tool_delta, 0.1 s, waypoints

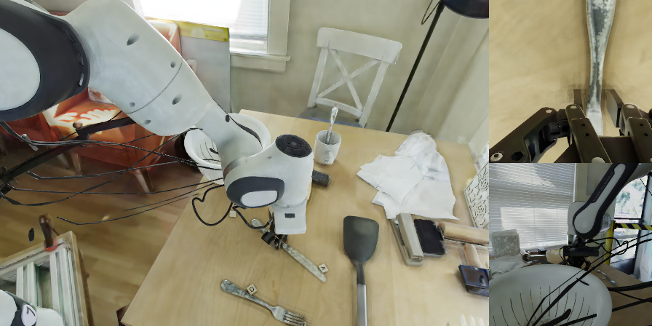R 83 672 386, 0 100 -1, 69 1 72, 30. Camera 688, -2 70 72, 100 2 0

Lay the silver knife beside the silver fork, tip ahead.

R501501501500500500500
